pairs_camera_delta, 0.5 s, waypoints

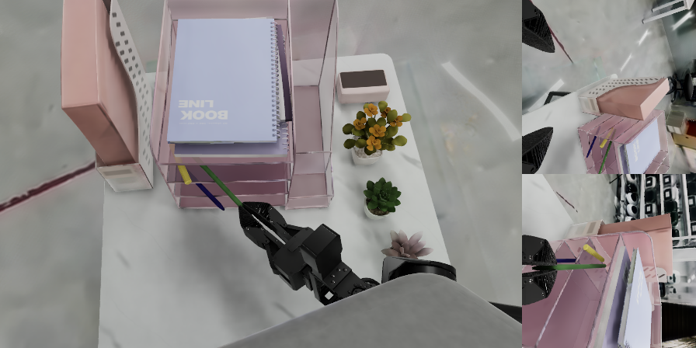R -27 60 757, -65 -51 57, 74 -61 29, 4. L -427 139 498, 21 -47 86, 97 24 -10, 92. Camera 885, 0 -41 -91

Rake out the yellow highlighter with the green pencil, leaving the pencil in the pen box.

R: position x=+68 y=+3 z=-11 rotation rx=+0.0 ry=-0.1 rz=+0.6 grip=-4
